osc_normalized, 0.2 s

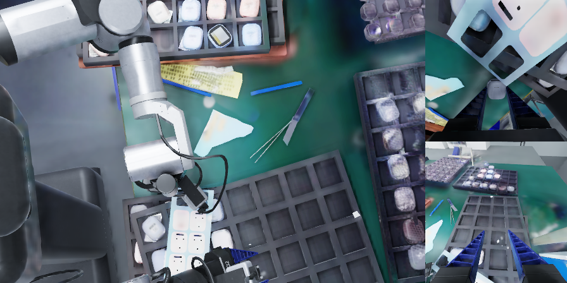R 439 -210 169, 81 14 -57, 18 -98 1, 54. L 288 33 17, 0 0 -100, -86 -52 0, 44. Camera 354 -167 1232, 4 21 -98, 98 -19 0

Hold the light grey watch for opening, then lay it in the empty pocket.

[0.000, 0.000, 0.000, 0.000, 0.000, 0.000, -0.04, -0.004, 0.003, 0.057, 0.003, 0.003, 0.000, 1.00]
